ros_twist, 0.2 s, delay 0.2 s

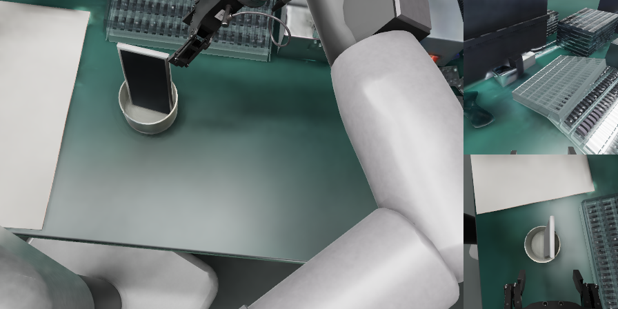R 417 2 213, -31 39 -87, 94 28 -21, 65. L 467 326 166, 79 -21 -58, -26 -96 -1, 70. Camera 130 -196 873, 26 8 -96, 52 -85 7

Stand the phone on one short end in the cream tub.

finished: true
